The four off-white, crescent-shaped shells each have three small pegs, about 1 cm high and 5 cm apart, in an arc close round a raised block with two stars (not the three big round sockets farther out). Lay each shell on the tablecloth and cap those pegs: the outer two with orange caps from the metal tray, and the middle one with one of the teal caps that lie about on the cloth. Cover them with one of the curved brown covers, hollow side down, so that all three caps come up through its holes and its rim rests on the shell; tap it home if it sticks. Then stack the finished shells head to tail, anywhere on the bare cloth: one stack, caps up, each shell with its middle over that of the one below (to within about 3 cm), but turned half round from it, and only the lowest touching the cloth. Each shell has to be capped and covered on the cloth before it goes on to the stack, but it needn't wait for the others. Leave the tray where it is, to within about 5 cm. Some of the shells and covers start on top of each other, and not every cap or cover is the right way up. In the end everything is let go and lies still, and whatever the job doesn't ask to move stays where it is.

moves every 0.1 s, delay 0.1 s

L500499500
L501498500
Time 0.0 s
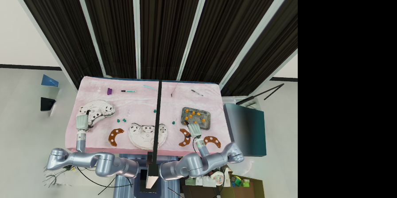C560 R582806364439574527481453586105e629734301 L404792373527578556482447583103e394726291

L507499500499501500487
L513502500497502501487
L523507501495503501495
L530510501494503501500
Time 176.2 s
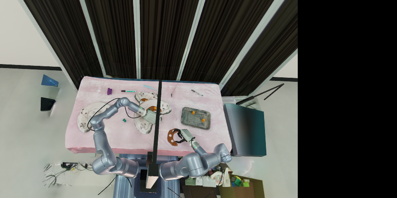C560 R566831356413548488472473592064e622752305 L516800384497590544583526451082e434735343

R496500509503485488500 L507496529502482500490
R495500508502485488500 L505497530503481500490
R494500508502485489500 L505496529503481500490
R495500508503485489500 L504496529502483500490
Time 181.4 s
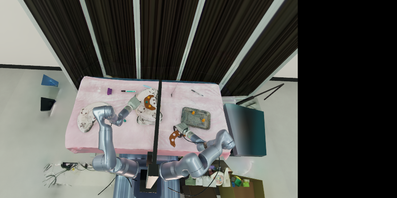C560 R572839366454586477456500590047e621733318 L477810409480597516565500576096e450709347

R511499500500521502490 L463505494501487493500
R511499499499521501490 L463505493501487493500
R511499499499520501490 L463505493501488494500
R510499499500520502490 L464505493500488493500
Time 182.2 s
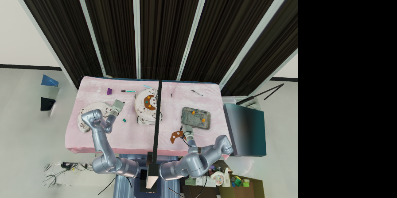C560 R581838365448585505510500600047e621743313 L449815404494599513534490593096e434717344

R511500499500520500490 L465504493501487494500
R511499499500520501490 L464504494501488494500
R511500498500520501490 L464504493501488493500
R512500498500520500490 L463504493501488494500
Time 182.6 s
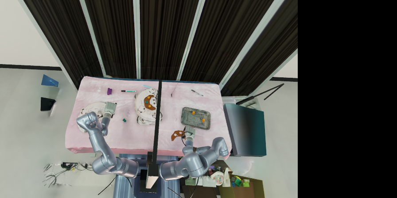C560 R585838365451585519537500593047e618751312 L436818401501599513516487598096e427720341

R511500498500520500490 L464504493501488494500
R512500499500520500490 L464504493501488494500
R513501499500520500490 L464505492501488494500
R513502499500520500490 L464505492501488494500e483506486
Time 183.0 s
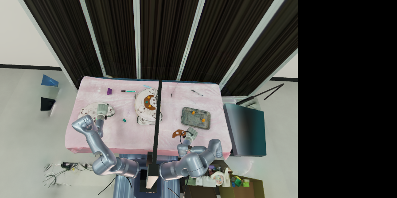C560 R590838365458585532561501579047e613759312 L422820399508599515498485599096e420723337

R512502499500520500490 L464505492501488494500e484505486
R508504499500514500490 L466505492501488494500
R504506500501508500490 L470504492500490495500
R503505500501504499490 L478503494500493496500
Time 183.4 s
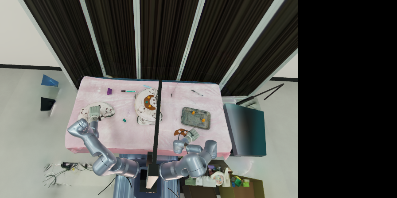C560 R594839364466585541577501563047e608765312 L409823397514597518481485597096e415725332

R502504500 L482502496500494497500
R502504501 L484503497501494497500
R501504501 L485503496501495497500
R501504500 L489503496500496497500
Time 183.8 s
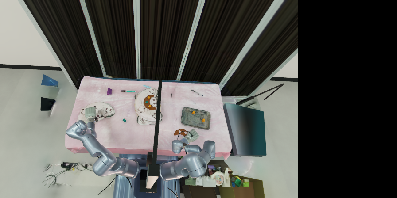C560 R594841364467585542579500562047e607766312 L401824395517597520472486595096e413727330

R501503500 L491502497500497498500
R502502500 L495500498
R502501500 L497503498
L499506499
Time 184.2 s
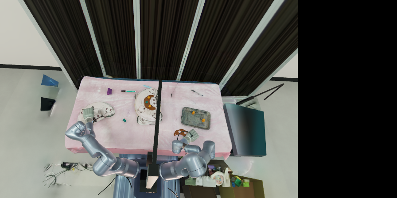C560 R594842364467585542579500562047e606767312 L398825395518596520468486594096e412728329

L498507498
L499507498
L499504499
hold
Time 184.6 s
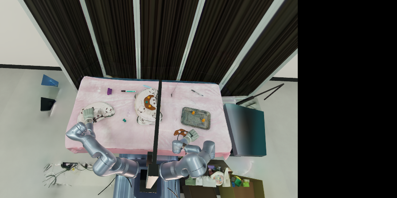C560 R594842364467585542579500562047e606767312 L398827395518596520468486594096e412730329

hold
hold
hold
hold
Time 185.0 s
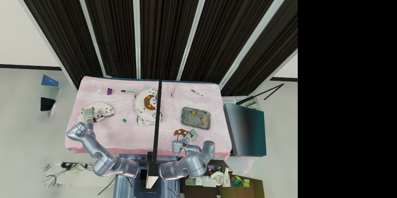C560 R594842364467585542579500562047e606767312 L398828394518596520468486594096e412730329

hold
hold
hold
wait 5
R502500499500501500528
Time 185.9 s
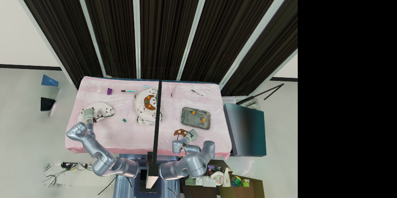C560 R594842364467585542579500562047e606767312 L398828394518596520468486594096e412730329

R502500499500501500528
R502500500500501500515
R501499500
R500487501
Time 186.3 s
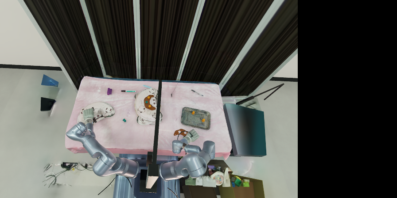C560 R594842364468585542579500561064e607766312 L398828394518596520468486594096e412730329

R500475501499499500500
R503478508
R504487513500498499500
R506494522499495498468
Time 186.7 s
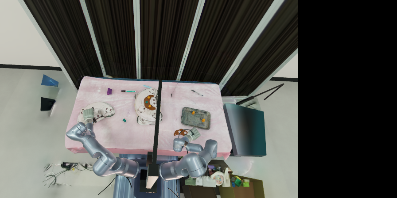C560 R595835366468585541578500562064e609763313 L398828394518596520468486594096e412730329

R509496530499493498468
R512496534499493498488 L500508500
R511497533499493498500 L500516500
R510496533499493498500 L500522497
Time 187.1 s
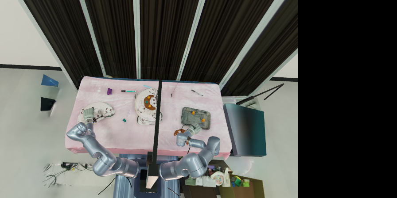C560 R599834377466587535572500569035e611757316 L398829395518596521468485594096e412732329

R510496533499492498500 L500523497
R511496534499493498500 L500515497499499499485
R511497533498493498500e499483513 L501508497499499499485
R510496534499493498500e498484513 L499504499500499500492
